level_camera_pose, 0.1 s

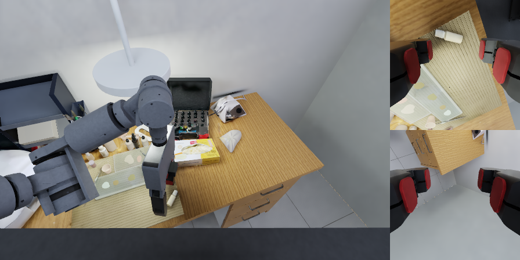R 506 279 207, 0 81 59, -3 -59 81, 106. L -113 700 266, -5 99 -16, -18 -17 -97, 106. Base. Head 0 50. Camera 758, 0 76 65, 100 0 0
R626570302500581559497441581106 L472675317495599484482483403106 B500500500 E500500

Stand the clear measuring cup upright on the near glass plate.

L465672318503600491494491401106 E500499
